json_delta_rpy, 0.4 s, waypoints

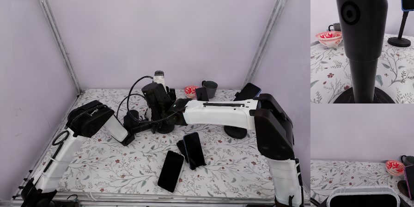R 401 -2 254, 98 -3 -20, -1 -100 7, 76. L 426 -22 58, 43 -90 -3, -90 -43 1, 17. Camera -174 4 668, 76 3 -64, 2 -100 -2

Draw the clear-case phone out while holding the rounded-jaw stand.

{"right": {"position": {"x": -5.9, "y": -33.8, "z": 6.1}, "rotation": {"roll": -6.9, "pitch": -1.8, "yaw": -12.6}, "grip": 0.64}, "left": {"position": {"x": -5.7, "y": 4.3, "z": -35.8}, "rotation": {"roll": 4.0, "pitch": 4.1, "yaw": 1.7}, "grip": 0.00}}
